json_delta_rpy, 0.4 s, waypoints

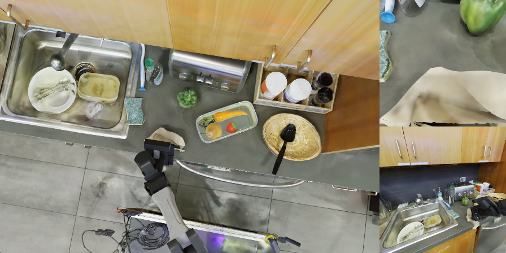R 426 260 29, 77 -1 -64, 0 -100 2, 58. Camera 357 123 1474, 12 3 -99, 16 -99 -1

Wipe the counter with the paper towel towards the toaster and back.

{"arm": {"position": {"x": 59.3, "y": -3.2, "z": -7.2}, "rotation": {"roll": -0.2, "pitch": -0.1, "yaw": -0.2}, "grip": 0.22}}
